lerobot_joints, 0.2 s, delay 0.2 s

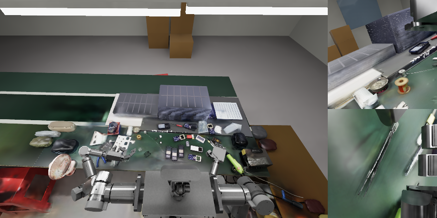R joints -133 98 -145 137 63 57 60, 352 -368 62, 23 1 -97, -54 83 -11, 27, tips -59 -72 132, -65 -106 130, -40 -121 127, -6 -90 64. L joints -81 -47 -129 91 -113 -125 -10, 362 426 119, 94 0 -35, 0 -100 1, 129, tips -62 47 147, -95 192 126, -74 219 119, -11 105 32. Camera -84 59 1220, 62 1 -78, 1 -100 -1
{"right_j1.pos": -132.9, "right_j2.pos": 98.3, "right_j3.pos": -145.4, "right_j4.pos": 137.3, "right_j5.pos": 62.6, "right_j6.pos": 57.2, "right_j7.pos": 59.5, "right_grip.pos": 22, "right_thumb_x.pos": -59.4, "right_thumb_y.pos": -72.3, "right_thumb_z.pos": 131.6, "right_index_x.pos": -64.9, "right_index_y.pos": -106.5, "right_index_z.pos": 129.8, "right_middle_x.pos": -39.6, "right_middle_y.pos": -120.6, "right_middle_z.pos": 126.6, "right_ring_x.pos": -5.5, "right_ring_y.pos": -89.8, "right_ring_z.pos": 63.8, "left_j1.pos": -80.9, "left_j2.pos": -47.1, "left_j3.pos": -129.2, "left_j4.pos": 90.6, "left_j5.pos": -113.1, "left_j6.pos": -124.9, "left_j7.pos": -10.2, "left_grip.pos": 100, "left_thumb_x.pos": -61.8, "left_thumb_y.pos": 47.0, "left_thumb_z.pos": 146.7, "left_index_x.pos": -94.7, "left_index_y.pos": 191.9, "left_index_z.pos": 126.1, "left_middle_x.pos": -73.6, "left_middle_y.pos": 218.6, "left_middle_z.pos": 119.1, "left_ring_x.pos": -11.0, "left_ring_y.pos": 104.8, "left_ring_z.pos": 32.3}

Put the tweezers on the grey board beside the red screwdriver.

{"right_j1.pos": -130.4, "right_j2.pos": 96.5, "right_j3.pos": -134.7, "right_j4.pos": 131.6, "right_j5.pos": 70.8, "right_j6.pos": 57.1, "right_j7.pos": 60.6, "right_grip.pos": 24, "right_thumb_x.pos": -59.4, "right_thumb_y.pos": -72.6, "right_thumb_z.pos": 131.4, "right_index_x.pos": -64.6, "right_index_y.pos": -105.8, "right_index_z.pos": 129.3, "right_middle_x.pos": -39.7, "right_middle_y.pos": -120.8, "right_middle_z.pos": 126.7, "right_ring_x.pos": -5.5, "right_ring_y.pos": -89.8, "right_ring_z.pos": 63.8, "left_j1.pos": -80.9, "left_j2.pos": -47.1, "left_j3.pos": -129.2, "left_j4.pos": 90.6, "left_j5.pos": -113.1, "left_j6.pos": -124.9, "left_j7.pos": -10.2, "left_grip.pos": 100, "left_thumb_x.pos": -61.7, "left_thumb_y.pos": 47.0, "left_thumb_z.pos": 146.6, "left_index_x.pos": -94.7, "left_index_y.pos": 191.9, "left_index_z.pos": 126.1, "left_middle_x.pos": -73.6, "left_middle_y.pos": 218.6, "left_middle_z.pos": 119.1, "left_ring_x.pos": -11.0, "left_ring_y.pos": 104.8, "left_ring_z.pos": 32.3}
